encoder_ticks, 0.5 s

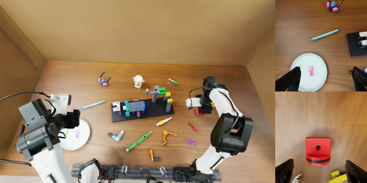R joints -11 111 83 -60 9 -102, 360 -341 79, 2 -15 -99, 100 1 2, 71. L joints 34 60 80 -75 16 28, 224 338 312, 63 6 -77, 3 -100 -4, 70. Camera 12 40 895, 49 1 -87, 3 -100 0
1927,3308,2997,1371,2152,886,71,2439,2736,2959,1200,2235,2367,70

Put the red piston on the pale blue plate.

1925,3316,2990,1373,2157,881,72,2439,2736,2959,1200,2235,2367,70
